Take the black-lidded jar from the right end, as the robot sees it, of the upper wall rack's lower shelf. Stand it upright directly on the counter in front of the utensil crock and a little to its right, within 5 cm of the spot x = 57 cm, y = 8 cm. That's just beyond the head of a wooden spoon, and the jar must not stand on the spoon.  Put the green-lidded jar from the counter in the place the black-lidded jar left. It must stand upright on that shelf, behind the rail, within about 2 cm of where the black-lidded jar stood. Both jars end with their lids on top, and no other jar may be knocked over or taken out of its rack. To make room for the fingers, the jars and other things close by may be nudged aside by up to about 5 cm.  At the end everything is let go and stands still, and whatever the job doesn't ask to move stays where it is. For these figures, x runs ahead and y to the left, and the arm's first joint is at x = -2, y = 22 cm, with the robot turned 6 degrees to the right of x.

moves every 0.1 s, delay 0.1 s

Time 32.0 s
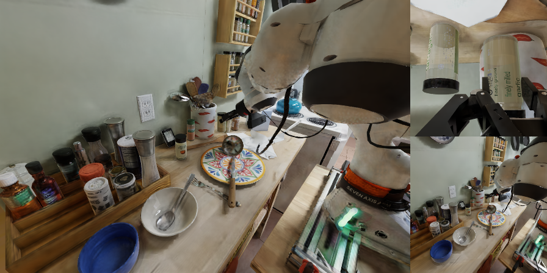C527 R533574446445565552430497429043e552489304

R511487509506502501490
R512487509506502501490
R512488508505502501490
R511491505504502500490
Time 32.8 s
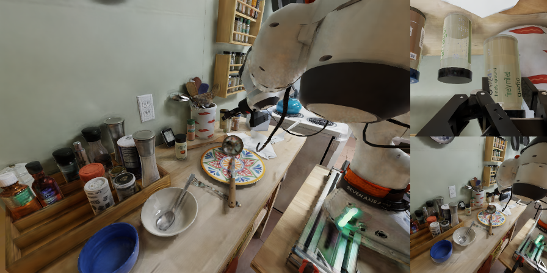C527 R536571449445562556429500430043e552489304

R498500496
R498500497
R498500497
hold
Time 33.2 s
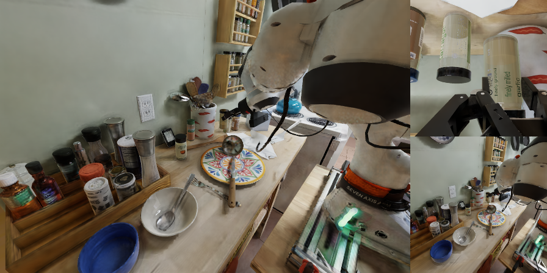C527 R536571449445562556429501430043e553489304

hold
hold
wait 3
R496511506500500502490
R494521510501500504490
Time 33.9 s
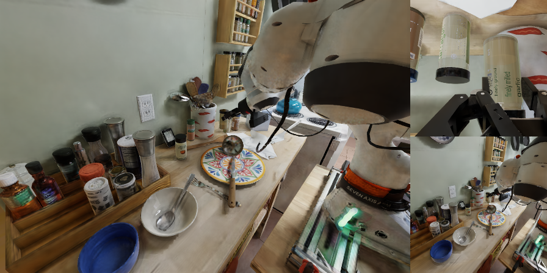C527 R536571448445562556429501430043e553490304

R492528514501499503490
R492531516502498502490
R492526517502498502490
R493519516502498501490
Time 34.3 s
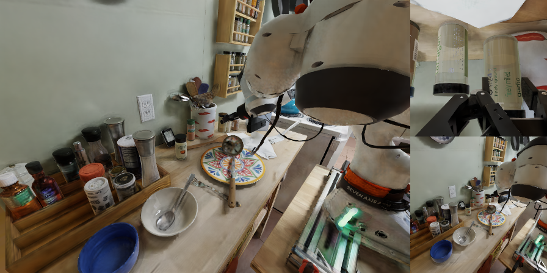C527 R534577450444559558427498431043e551491307

R495517513501497500490
R496516510501497499490
R497517508501497499490
R498518508501497498490e492511513
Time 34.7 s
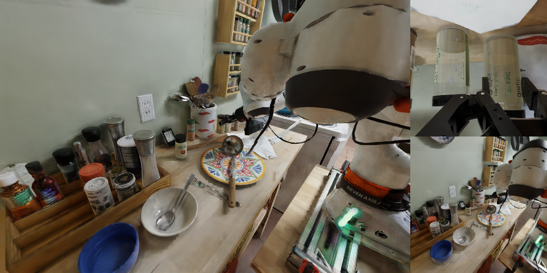C527 R533580452443558558427496432043e549492310

R498519507501497498490e492511514
R499518508501497498490
R499515508501497498490
R500512507501497499490
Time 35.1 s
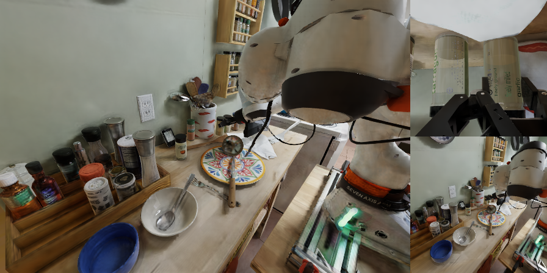C527 R532583452443558558427497431043e548493312

R500510507501498499490
R500509506501498499490
R500509505501497498490
R500509505501497498490
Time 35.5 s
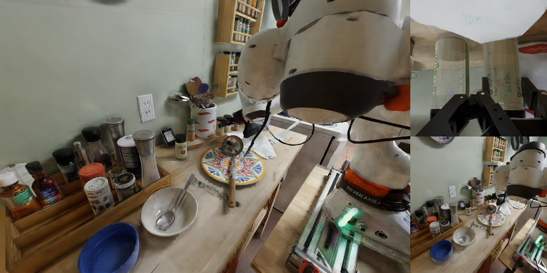C527 R532583453443558558427497431043e548493313

R500508505
R501506505
R501505503
R501504500
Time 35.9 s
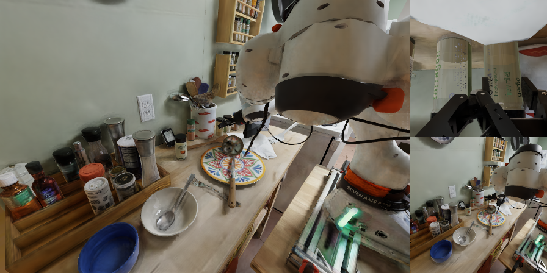C527 R532584454442557558429498430043e547494314

R501504497
R501504496
R501504496
R501504496
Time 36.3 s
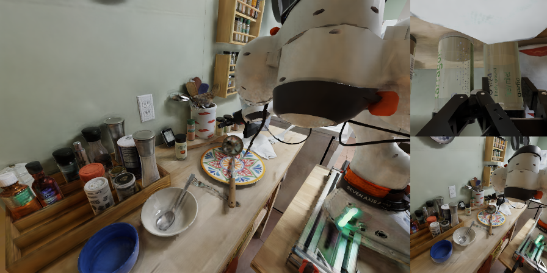C527 R532585455442557558429499430043e547495315

R501504496
R501504496
R501504496
R501504496
R501503498499500500514
R501501499499500500510
R501501499499500500510
hold
